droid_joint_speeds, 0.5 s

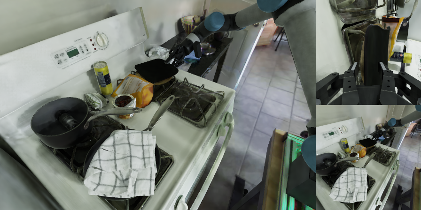R joints -219 -38 70 -81 -35 134, 718 -147 58, 23 87 -43, 11 42 90, 38. Camera 324 506 510, 41 -58 -70, -81 -58 1

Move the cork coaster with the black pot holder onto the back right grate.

[-0.07, 0.02, -0.09, 0.14, -0.04, -0.08, 0.55]
